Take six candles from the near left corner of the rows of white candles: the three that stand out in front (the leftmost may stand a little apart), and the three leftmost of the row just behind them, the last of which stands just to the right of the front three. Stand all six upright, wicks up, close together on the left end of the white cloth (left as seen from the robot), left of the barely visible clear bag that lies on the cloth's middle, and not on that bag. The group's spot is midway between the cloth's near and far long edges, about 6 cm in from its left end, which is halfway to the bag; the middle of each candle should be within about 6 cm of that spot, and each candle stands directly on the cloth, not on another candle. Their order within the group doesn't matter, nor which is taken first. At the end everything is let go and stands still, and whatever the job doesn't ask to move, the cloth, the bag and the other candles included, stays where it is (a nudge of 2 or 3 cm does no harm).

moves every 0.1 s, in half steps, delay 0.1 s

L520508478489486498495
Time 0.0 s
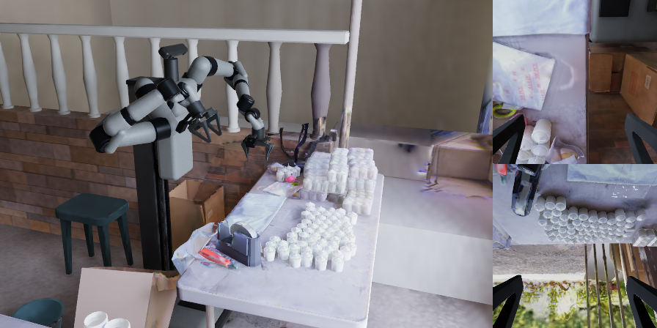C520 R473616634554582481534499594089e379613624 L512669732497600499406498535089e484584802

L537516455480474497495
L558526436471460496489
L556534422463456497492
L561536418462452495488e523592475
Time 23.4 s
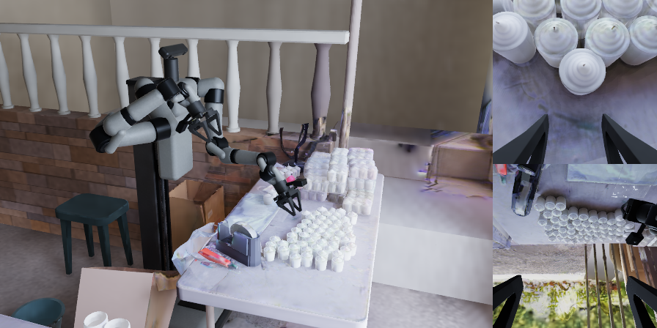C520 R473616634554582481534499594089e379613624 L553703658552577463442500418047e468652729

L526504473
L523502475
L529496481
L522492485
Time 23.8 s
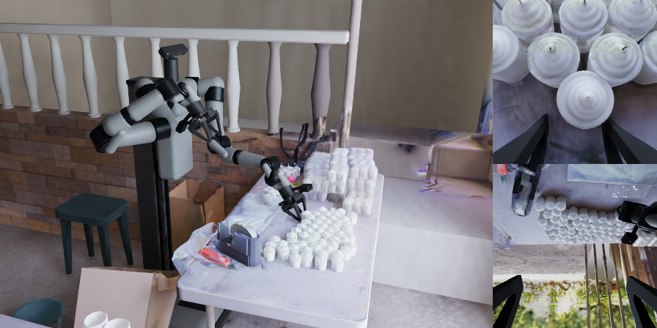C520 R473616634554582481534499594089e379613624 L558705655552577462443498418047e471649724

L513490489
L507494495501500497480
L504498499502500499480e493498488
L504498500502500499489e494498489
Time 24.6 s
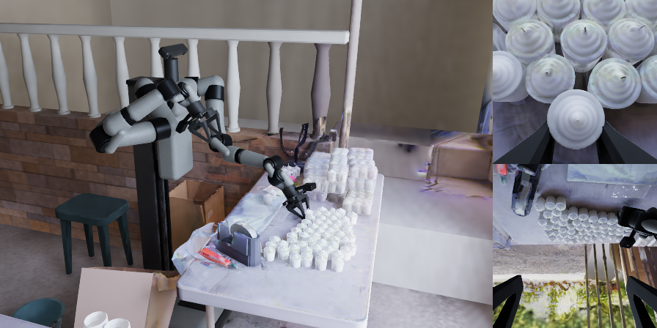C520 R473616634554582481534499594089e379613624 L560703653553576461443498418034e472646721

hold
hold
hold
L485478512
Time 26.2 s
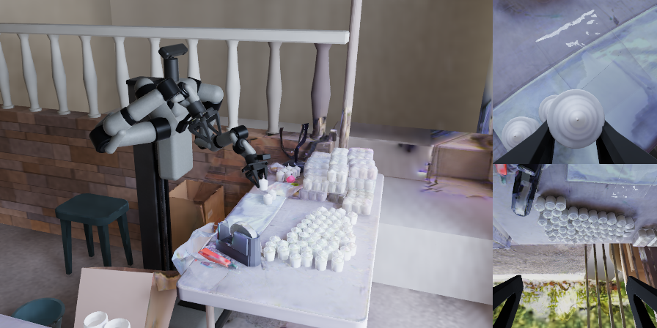C520 R473616634554582481534499594089e379613624 L515687691534575443416496446034e451658779

L491566533506504498500
L500566504
L492562495
L496540495
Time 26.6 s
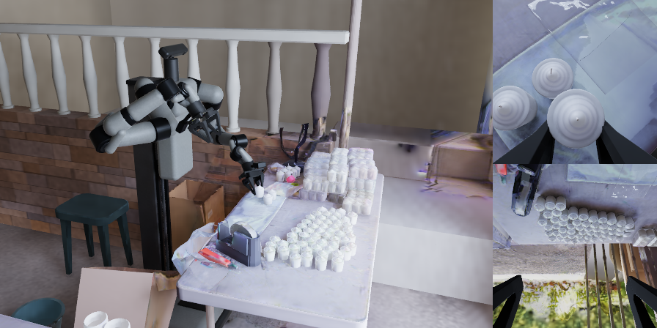C520 R473616634554582481534499594089e379613624 L513700697533576444415499448034e454651791

L499518496
L498500494497500499515
L496500495497500499515
L497500497500500500511
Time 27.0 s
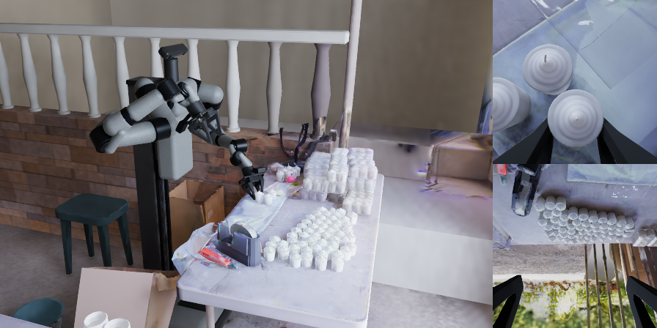C520 R473616634554582481534499594089e379613624 L513702697534576445415500448046e454651791

hold
hold
hold
hold
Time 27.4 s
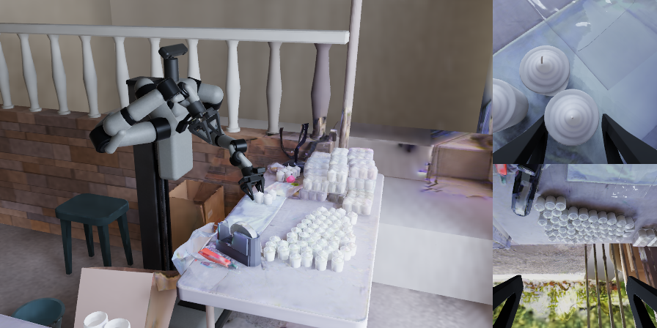C520 R473616634554582481534499594089e379613624 L513702696533576444415499448047e453651791

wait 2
L495482508
L491464516
L493440515
L498434518
L522438496500494500500
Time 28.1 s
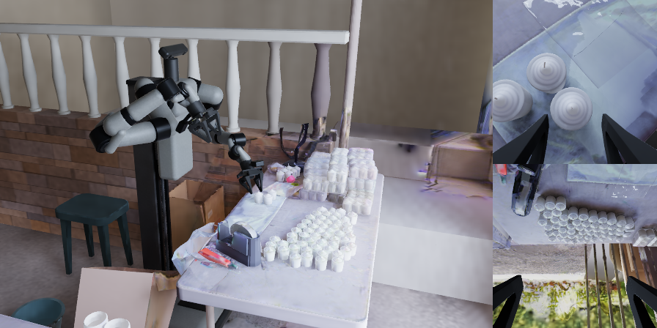C520 R473616634554582481534499594089e379613624 L510692697532576443415497448047e455651791

L555450486502490495500
L585472460499480496500
L606490446499472498500e521554377
L620494439499470498500e526548356
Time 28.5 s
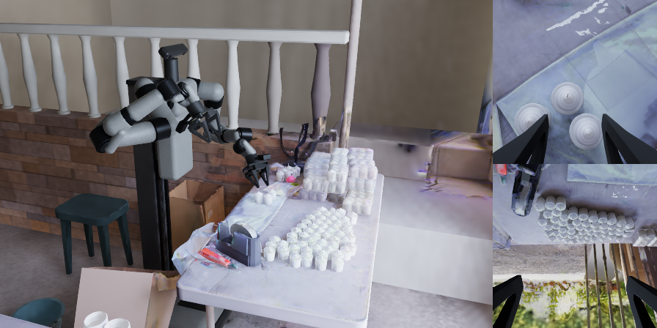C520 R473616634554582481534499594089e379613624 L521688693538577448420500440047e461652784

L621486430496470500500
L624488431496470500500
L625488435497468499500
L610490445497470499500e532484373
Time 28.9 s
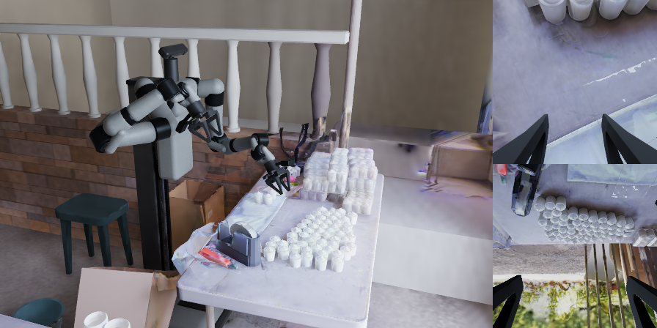C520 R473616634554582481534499594089e379613624 L544689681547577457434499425047e467657758

L595488450497474497500e521478384
L568498452496486500500
L551516458
L549520476
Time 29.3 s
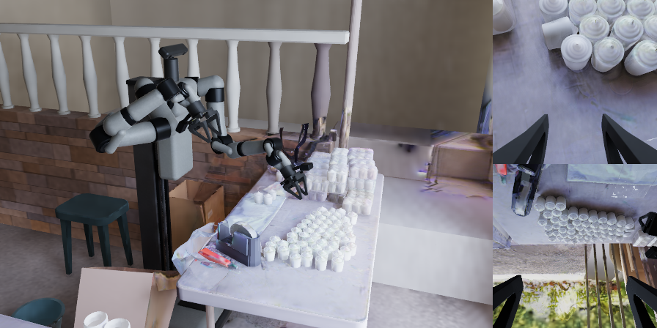C520 R473616634554582481534499594089e379613624 L560690671553577464445499417047e473653739

L542526482e515480465
L524514489e501492474
L507498489
L502496495
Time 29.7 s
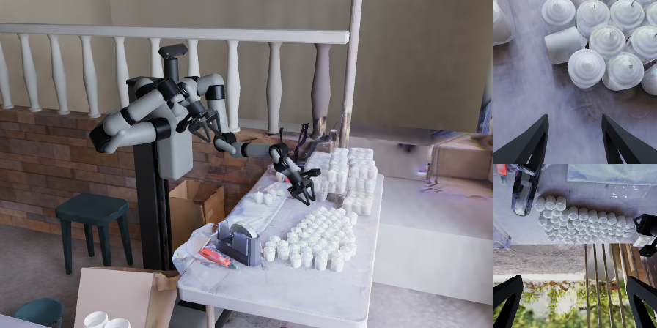C520 R473616634554582481534499594089e379613624 L567694669554577466446501416047e477649734

hold
hold
L512512491497498499500
L520530486497496499500
L525540482498492501500
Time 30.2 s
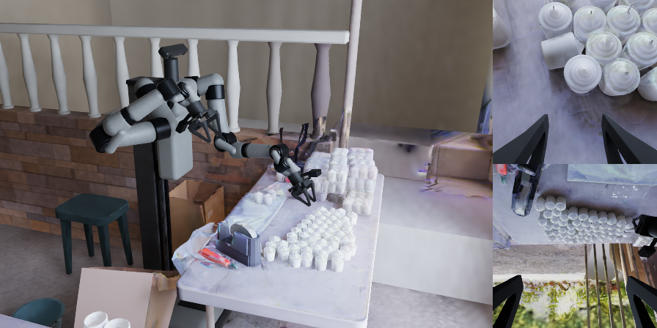C520 R473616634554582481534499594089e379613624 L568696668554576465446500416047e477648732

L531536480500492500500
L530518478
L530504478e519460459
L532496484e520458463
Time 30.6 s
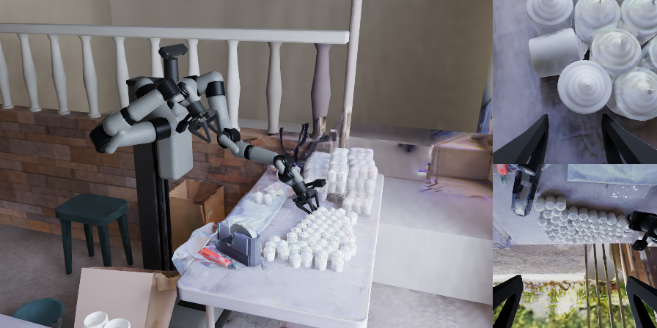C520 R473616634554582481534499594089e379613624 L574704665555577468450500414047e482641725

L526496478
L517494481
L514488491
L509492495499500498480
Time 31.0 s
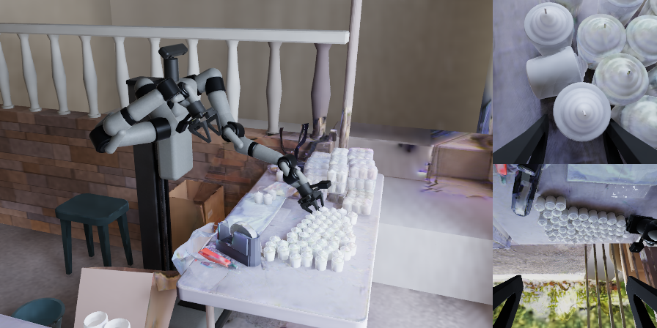C520 R473616634554582481534499594089e379613624 L577704662555577467450499414047e486634721

L504500499500500500480
L501502502500500500489
L501500502500500500493
L501500502500500500493
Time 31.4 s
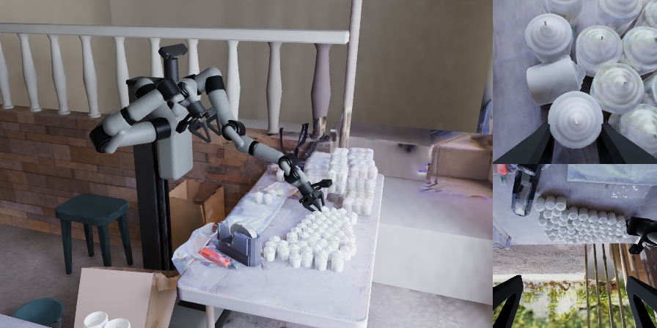C520 R473616634554582481534499594089e379613624 L578703661556576467450499414035e486633720

L501502502501500502493
hold
hold
L485478512
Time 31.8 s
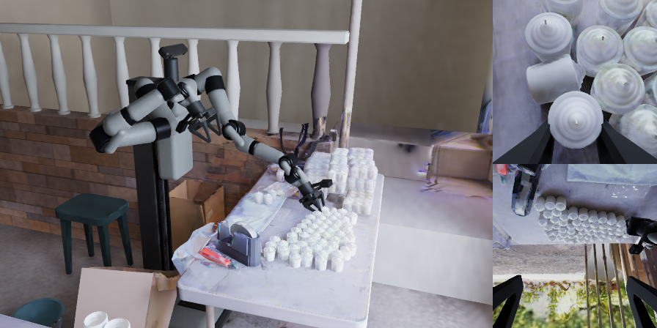C520 R473616634554582481534499594089e379613624 L578703661555576467450499414035e485635721

L470456522
L443444542498510501490
L424456571503518503490
L411470588503524503490
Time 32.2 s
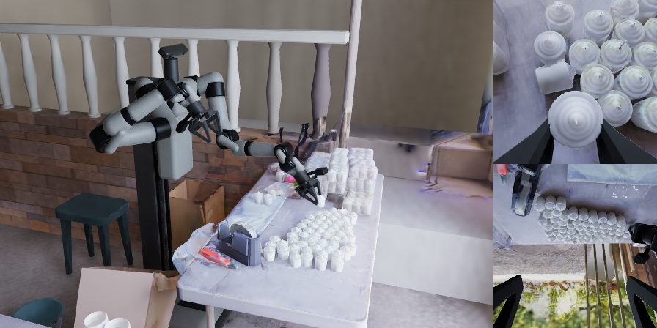C520 R473616634554582481534499594089e379613624 L569688667554574461443498418035e477647732

L408476587503526503490
L399494590505530502490
L396506594504532500490
L388518596505532502490
